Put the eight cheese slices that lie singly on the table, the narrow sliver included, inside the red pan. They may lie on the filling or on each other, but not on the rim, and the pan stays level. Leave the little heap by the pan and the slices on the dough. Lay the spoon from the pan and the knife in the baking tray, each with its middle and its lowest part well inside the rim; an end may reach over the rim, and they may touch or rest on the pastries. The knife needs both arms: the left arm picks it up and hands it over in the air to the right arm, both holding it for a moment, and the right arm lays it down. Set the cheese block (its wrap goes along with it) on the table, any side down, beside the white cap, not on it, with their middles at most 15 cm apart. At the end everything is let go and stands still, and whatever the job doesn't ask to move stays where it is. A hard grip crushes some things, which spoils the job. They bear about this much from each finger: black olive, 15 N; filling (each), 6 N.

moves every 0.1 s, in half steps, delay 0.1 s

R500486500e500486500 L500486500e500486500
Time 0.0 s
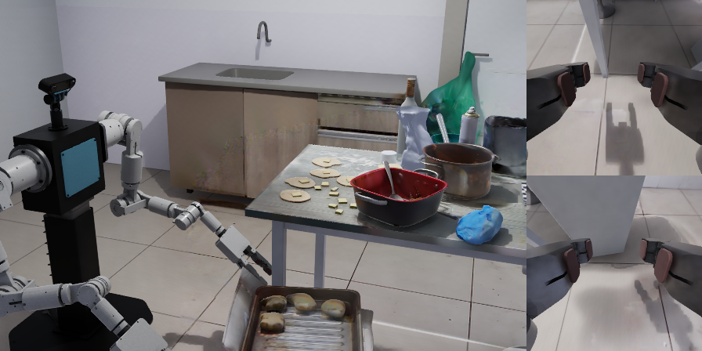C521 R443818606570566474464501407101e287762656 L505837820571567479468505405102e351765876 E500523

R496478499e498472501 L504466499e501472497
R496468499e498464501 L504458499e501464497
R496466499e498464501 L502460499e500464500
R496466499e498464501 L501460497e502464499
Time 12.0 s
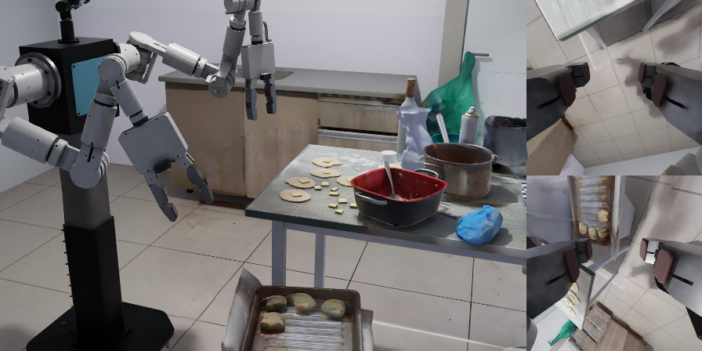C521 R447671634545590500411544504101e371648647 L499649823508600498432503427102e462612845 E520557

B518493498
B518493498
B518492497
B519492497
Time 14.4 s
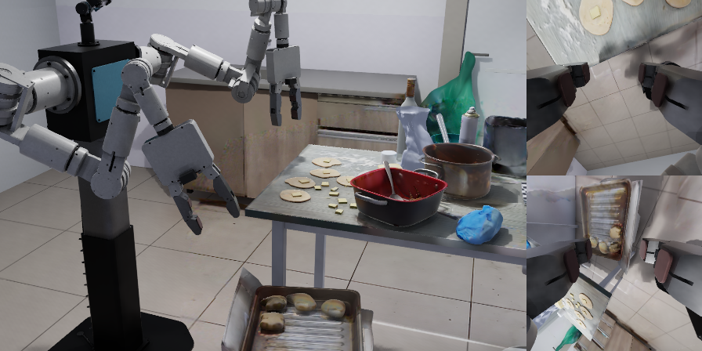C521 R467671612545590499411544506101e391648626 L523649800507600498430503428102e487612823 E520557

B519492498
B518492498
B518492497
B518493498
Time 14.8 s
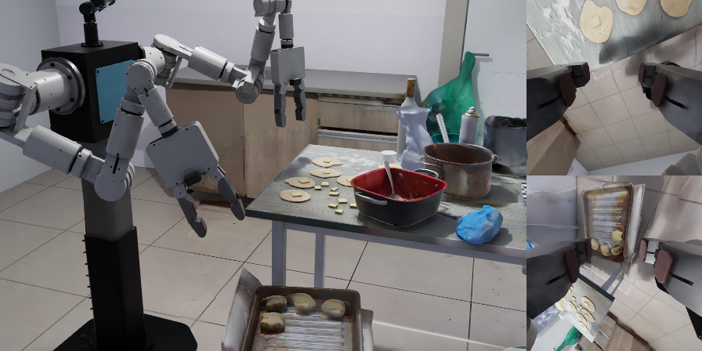C521 R471671608544590499411544506101e395648623 L527649796507600497430503429102e491612819 E520557

B518493498
B518493498
B519493498
B519492498
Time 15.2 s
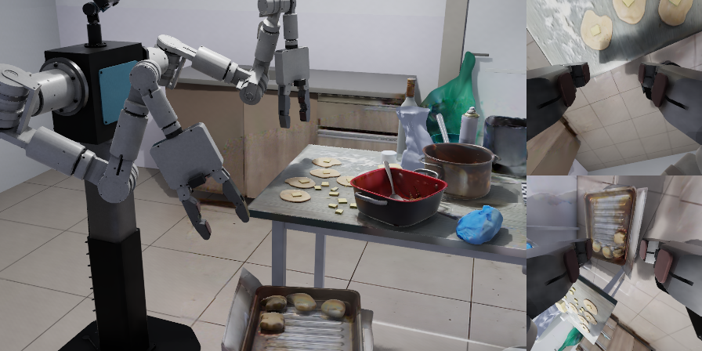C521 R474671604544590498411544507101e398648619 L531649792507600497430503429102e495612815 E520557

B519492498
B519492497
B518492497
B518493498
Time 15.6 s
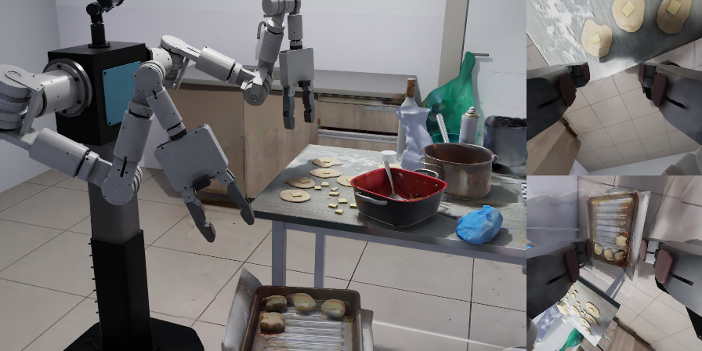C521 R477671600544590498411544507101e402648616 L535649788507600497430503429102e499612811 E520557

B518493498
B518493498
B518493498
B519492498
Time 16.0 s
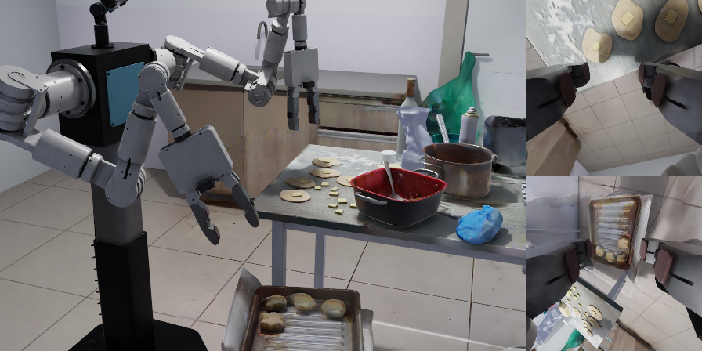C521 R481671596544590498411544507101e405648612 L539649784507600497429503429102e503612807 E520557

B519492498
B519492498
B519492497
B518493498
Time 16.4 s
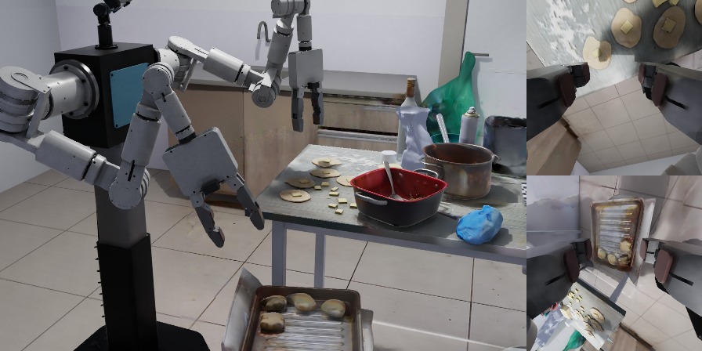C521 R484671593544590498411544508101e408648608 L543649780507600497429503430102e507612803 E520557

B518493498
B518493498
B518492498
B518492498
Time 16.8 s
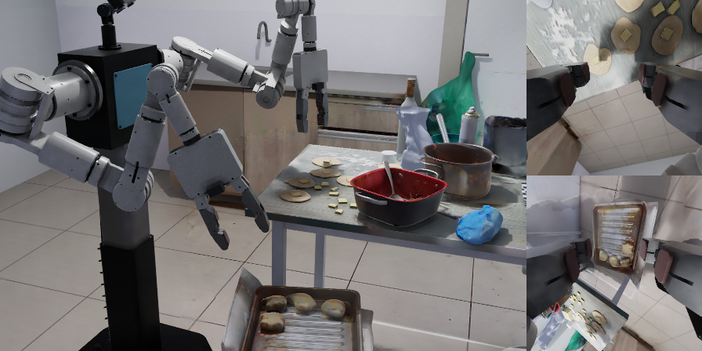C521 R487671589544590498411544508101e411648605 L547649776507600497429503430102e511612799 E520557

B518492498
B519493497
B519493498
B519493498
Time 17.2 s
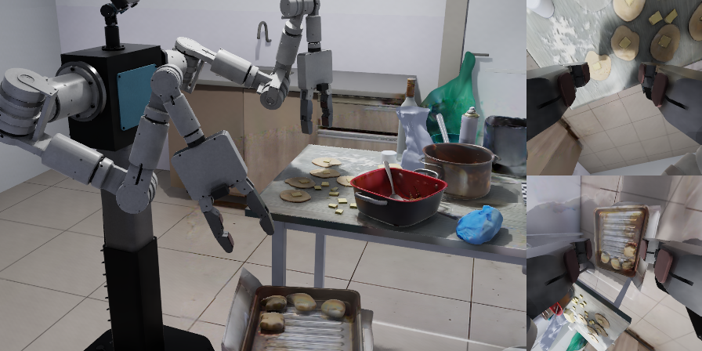C521 R490671585544590498411544508101e415648601 L551649772507600497429503430102e515612795 E520557

B519492498
B518492498
B518492497
B518493497
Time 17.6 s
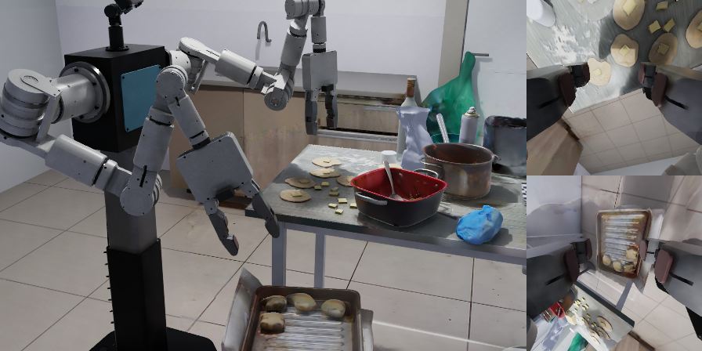C521 R494671581544590497411544509101e418648598 L555649767507600497428503430102e519612792 E520557

B518493498
B518493498
B519492498
B519492498
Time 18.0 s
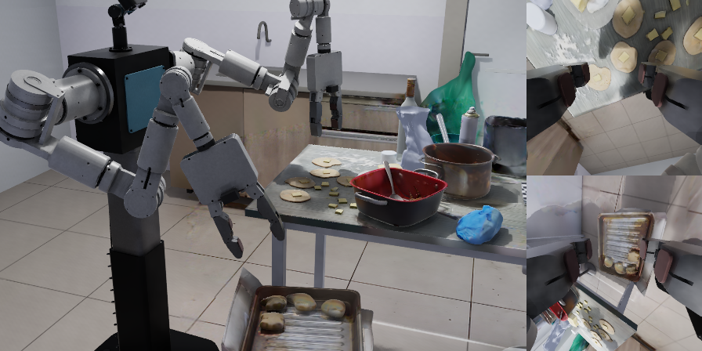C521 R497671577544590497411544509101e421648594 L559649763507600497428503431102e523612788 E520557

B519492498
B519492498
B518493498
B518493498
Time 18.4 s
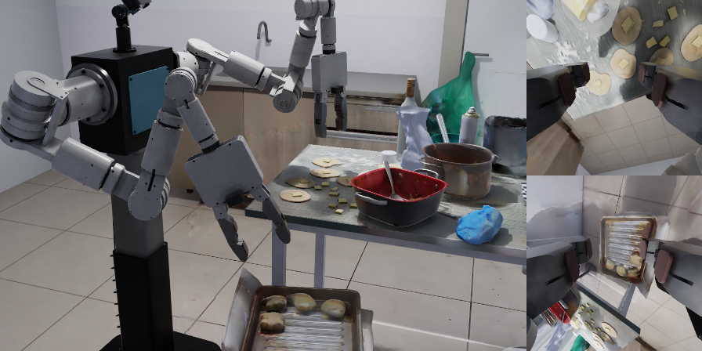C521 R500671573544590497411544509101e424648590 L562649759507600497428503431102e527612784 E520557

B518493498
B518493497
B519492498
B519492498
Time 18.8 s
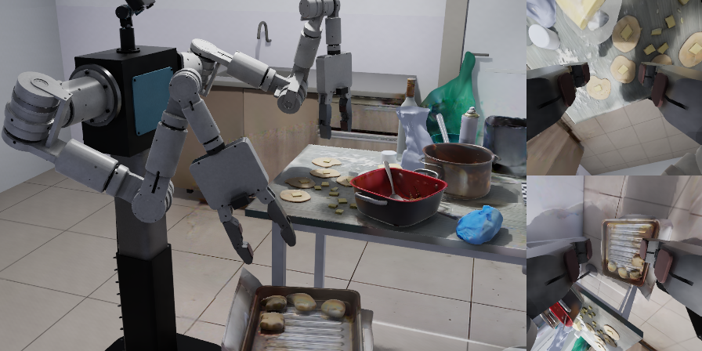C521 R503671570544590497411544510101e428648587 L566649755507600497428503431102e530612780 E520557

B519492498
B518492497
B518493497
B518493498
